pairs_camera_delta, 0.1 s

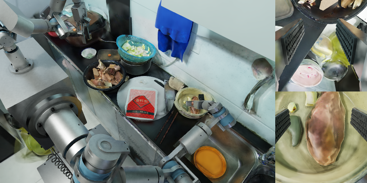R 351 68 1126, 8 0 100, 100 -2 -8, 76. L -319 -324 1149, -1 64 77, -26 74 -62, 42. Camera 979, 1 -64 -77

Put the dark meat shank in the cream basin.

R: position x=-12 y=-27 z=-37 rotation rx=+0.3 ry=+0.5 rz=-0.2 grip=+2 | L: position x=+2 y=+1 z=+0 rotation rx=+0.1 ry=-0.1 rz=-0.1 grip=+2
